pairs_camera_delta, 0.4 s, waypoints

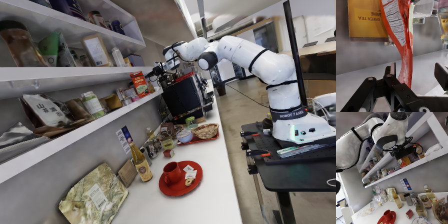R -198 -276 1090, -77 53 -37, 45 4 -89, 59. Camera 530, -36 -91 -20

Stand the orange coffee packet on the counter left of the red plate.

position x=-16 y=+5 z=+0 rotation rx=+0.1 ry=+2.3 rz=-0.3 grip=-40
